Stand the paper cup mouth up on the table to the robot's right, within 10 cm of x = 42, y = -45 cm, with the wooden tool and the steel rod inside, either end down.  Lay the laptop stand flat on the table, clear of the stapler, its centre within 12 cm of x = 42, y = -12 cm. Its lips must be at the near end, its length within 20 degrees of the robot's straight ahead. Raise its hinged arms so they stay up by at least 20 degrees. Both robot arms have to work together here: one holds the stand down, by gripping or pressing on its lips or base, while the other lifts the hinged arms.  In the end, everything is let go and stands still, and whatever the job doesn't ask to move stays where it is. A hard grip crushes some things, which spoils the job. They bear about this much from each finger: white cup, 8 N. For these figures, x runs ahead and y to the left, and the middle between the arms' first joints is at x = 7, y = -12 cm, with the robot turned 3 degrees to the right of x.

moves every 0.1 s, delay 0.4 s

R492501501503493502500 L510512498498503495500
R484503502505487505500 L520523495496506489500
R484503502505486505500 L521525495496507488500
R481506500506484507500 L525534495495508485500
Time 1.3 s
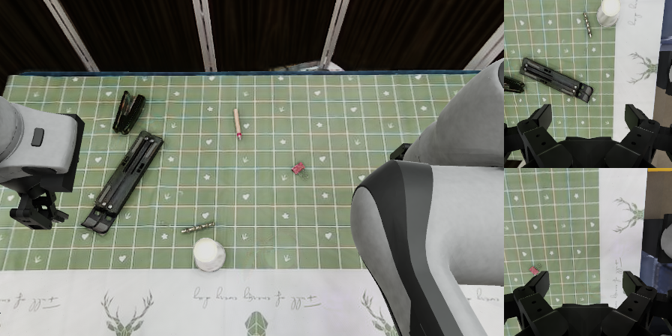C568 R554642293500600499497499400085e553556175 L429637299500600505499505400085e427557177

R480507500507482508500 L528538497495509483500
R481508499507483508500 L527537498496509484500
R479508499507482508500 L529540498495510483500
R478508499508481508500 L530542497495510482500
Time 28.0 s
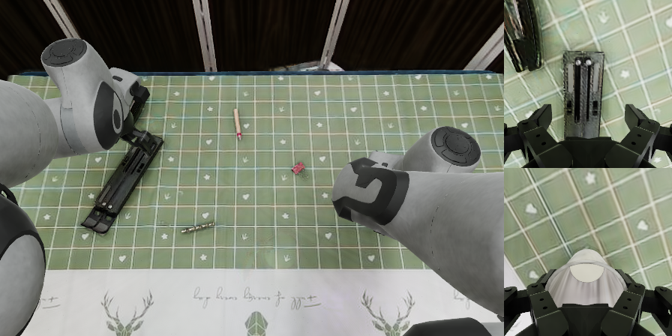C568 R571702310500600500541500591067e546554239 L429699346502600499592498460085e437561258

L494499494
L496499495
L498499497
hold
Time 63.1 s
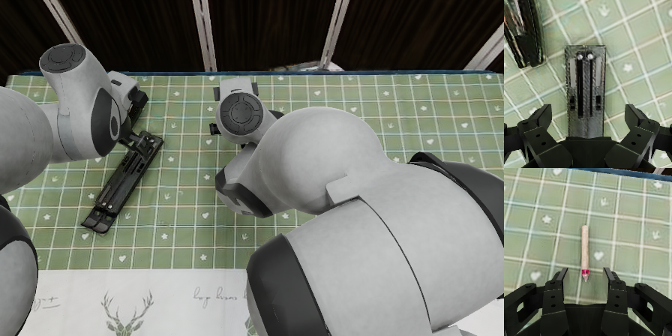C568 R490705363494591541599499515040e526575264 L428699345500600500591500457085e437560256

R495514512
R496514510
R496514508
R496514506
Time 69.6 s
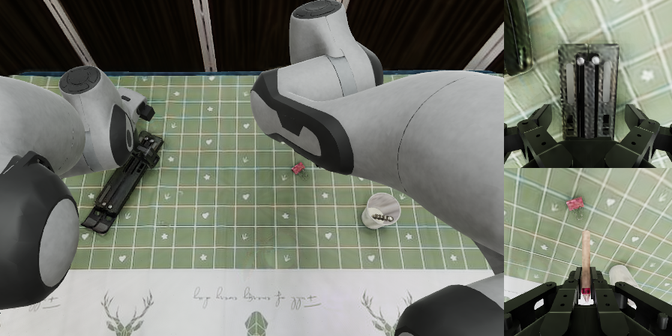C568 R539679328518593469592496540010e549557248 L427714346499600500591501458085e439568267

R535495484487497493491
R537496482486496493491
R539497480485496493491
R533499486488497494491
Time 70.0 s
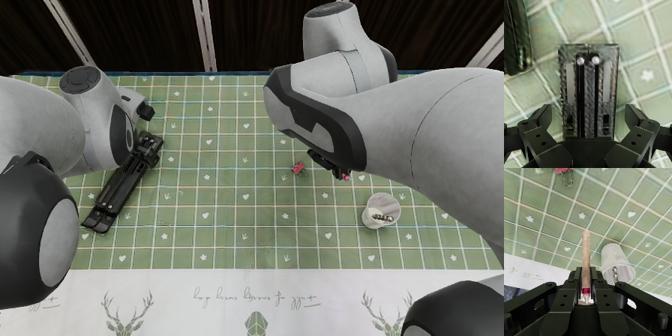C568 R549677321524587457590497544010e551557248 L427714346499600500591501458085e439568267

R530500488490498494491
R527500490490498494491
R525499490491498494491
R523499491492498494491
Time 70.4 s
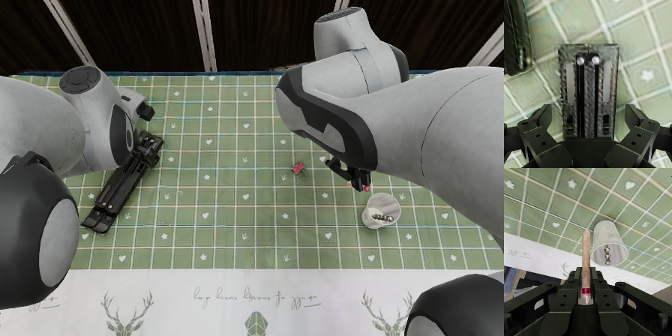C568 R557676314529581449588499548010e552558249 L427714346499600500591501458085e439568267

R521500493493499495491
R519499495493499495491
R518499496494499495491
R517499497494499495491
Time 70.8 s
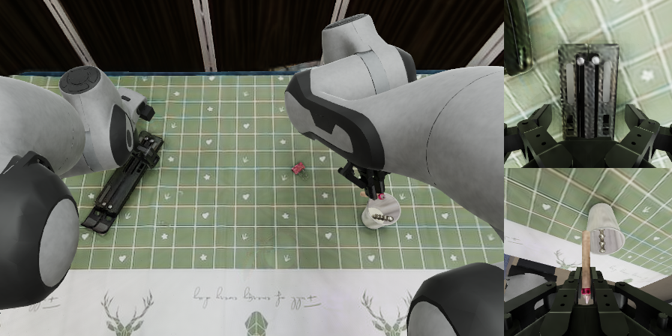C568 R562676311532577444587500549010e552558249 L427714346499600500591501458085e439568267

R517499497495499495491
R517499497495499495491
R514499499496500496491
R512499500496500496491
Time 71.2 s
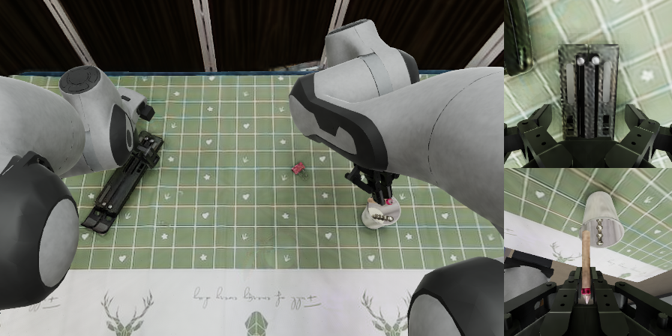C568 R565676309534573441586501551010e552559250 L427714346499600501591501458085e439568267

R510498502497500496491
R510498502497500496491
R509498503498500496491
R509498503498500496491
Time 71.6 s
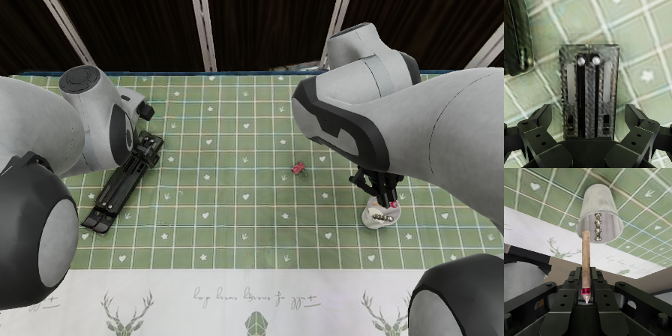C568 R567676308534572440586502551010e553559250 L427714346499600501591501458085e439568267

R507499504498500497491
R504500505
R501500505
R500500504
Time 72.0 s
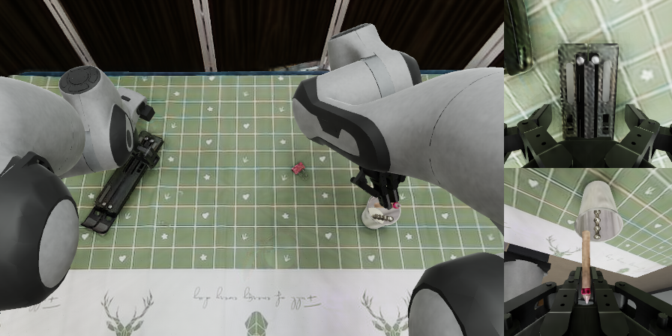C568 R568676307536571439586501552010e553559251 L427714346499600500591501458085e439568267

R499500502
hold
hold
hold
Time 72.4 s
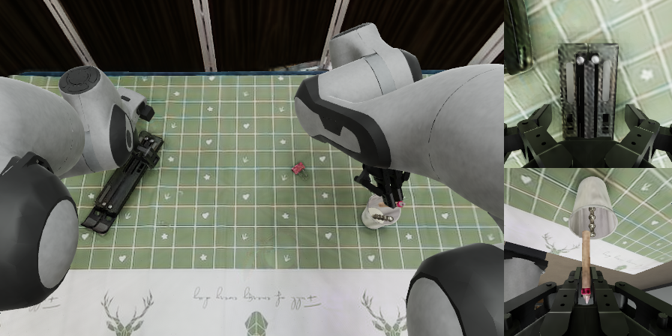C568 R570676308537569438586501551010e553560252 L427714346499600501591501458085e439568267

hold
hold
hold
hold
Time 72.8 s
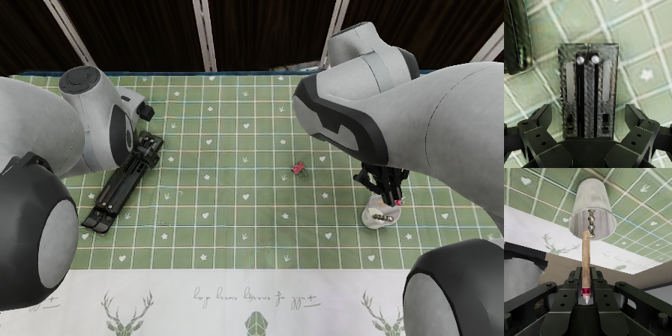C568 R569676308537569438586501552010e553560253 L427714346499600501591501458085e439568267

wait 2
R500509499
R501518499
R501527499
R501532499
R501530501
R500527501
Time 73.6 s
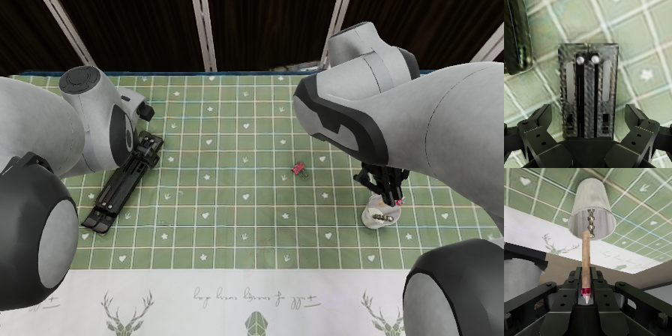C568 R569677308537569438586500551010e553561254 L427714345499600500591501458085e439568267

R500523502
R500520503
R500519503
R500516503
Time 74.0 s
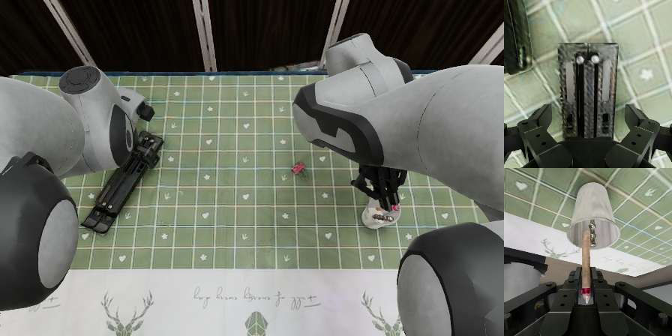C568 R570683307537568437586500551010e553563256 L427714345499600500591501458085e439568267

R500516503
R500516503
R500516503
R500514502
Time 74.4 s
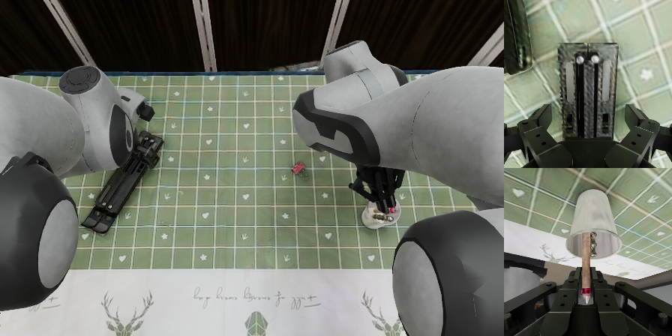C568 R570687307537568437586500551010e553564259 L427714345499600500591501458085e439568267

R500512502
R500510502
R500508503
R500508503
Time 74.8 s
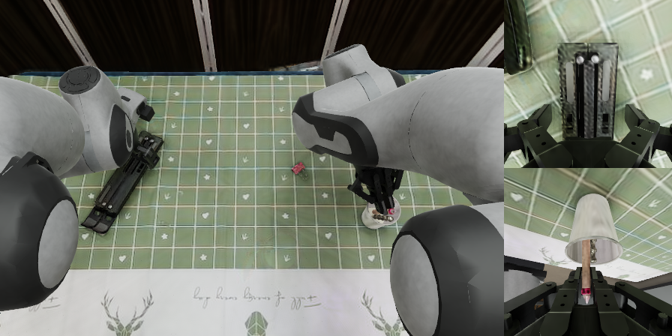C568 R570689307537568437586500551010e553565260 L427714345499600500591501458085e439568267

R500507502
R500505500
R500503499
hold
